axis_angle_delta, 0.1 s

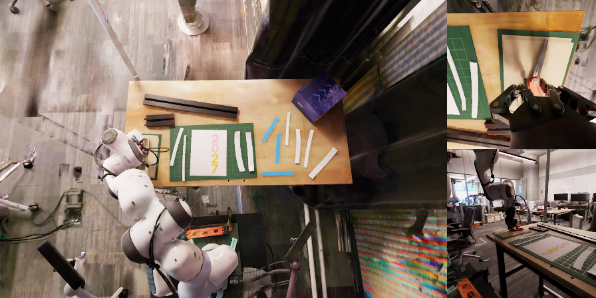R 515 361 26, -1 0 -100, 4 100 0, 33. Camera 225 -60 1308, 24 -1 -97, -3 -100 0

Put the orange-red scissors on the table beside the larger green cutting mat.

position: 1.1 -2.5 3.6; rotation: 0.07 -0.07 1.00 1.0; gripper: 0.0
